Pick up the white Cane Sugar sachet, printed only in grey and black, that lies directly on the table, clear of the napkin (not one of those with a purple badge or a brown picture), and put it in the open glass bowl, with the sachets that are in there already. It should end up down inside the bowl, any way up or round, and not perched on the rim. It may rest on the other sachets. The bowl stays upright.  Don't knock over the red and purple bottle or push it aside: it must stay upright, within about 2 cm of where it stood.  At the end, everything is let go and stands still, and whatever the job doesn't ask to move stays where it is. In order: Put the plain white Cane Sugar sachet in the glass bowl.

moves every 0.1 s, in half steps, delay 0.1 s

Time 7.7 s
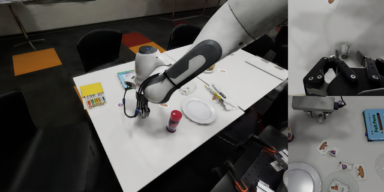C546 R508649362501600499524499403055e587509317

R489526506
R490520507501498502492
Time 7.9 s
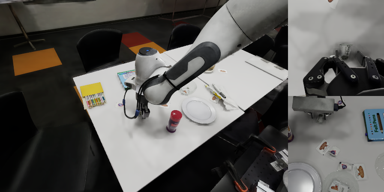C546 R508650361501600499524499403055e587510318

R489516509501498502492
R489514509501498502486
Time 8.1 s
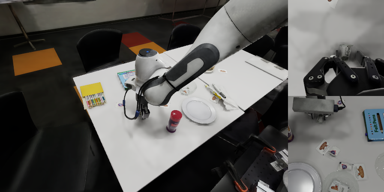C546 R508651362500600499524499403047e587510318

R492516506500498500492
R494516505500498500460
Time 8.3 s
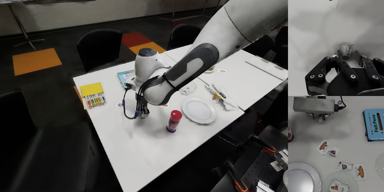C546 R507651362500600500524500403039e586511318

R495518504500498500462
R497518502500498500465
